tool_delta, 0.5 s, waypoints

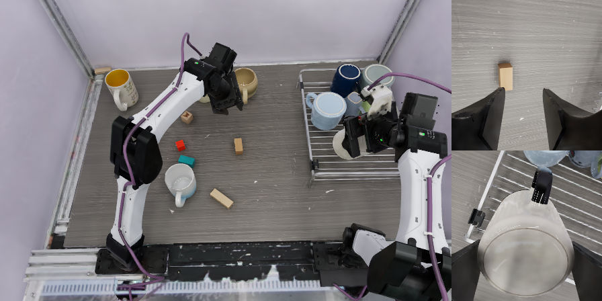R 322 726 446, -26 69 68, 93 -2 37, 86. L -15 782 598, 24 87 42, 94 -32 13, 42. Camera 942, -4 87 50, 100 5 0

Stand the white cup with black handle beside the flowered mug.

R534437497513532471459 L485495445487472479500
